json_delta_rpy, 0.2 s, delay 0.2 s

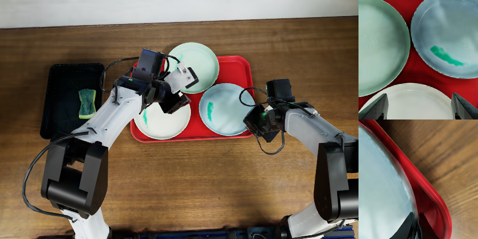R 334 -195 23, 22 25 -94, -66 -67 -33, 4. L 410 15 114, 28 -58 -77, -90 -44 1, 56. Camera 24 33 901, 36 -1 -93, -4 -100 -1

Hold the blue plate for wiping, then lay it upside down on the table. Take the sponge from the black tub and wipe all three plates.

{"right": {"grip": 0.00}, "left": {"position": {"x": 1.7, "y": 42.9, "z": -0.3}, "rotation": {"roll": 0.0, "pitch": 0.0, "yaw": 9.2}}}
